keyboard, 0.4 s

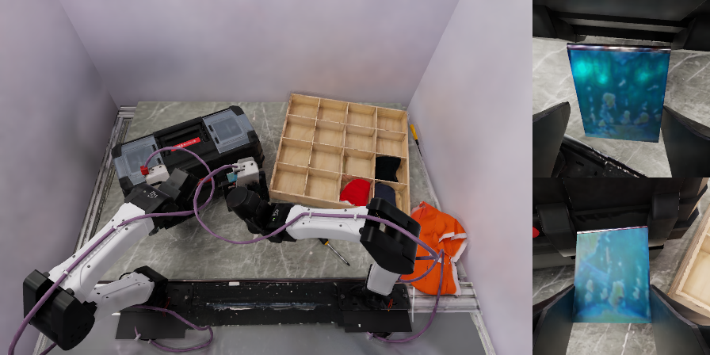R -58 814 455, -28 36 89, 95 -2 31, 65. L -254 830 367, -31 84 45, 87 5 49, 86. Camera 956, 1 86 52, 100 -1 0

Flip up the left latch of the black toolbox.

R> a1 r1 w1 i1 e1 j1 x20 L> r1 x40
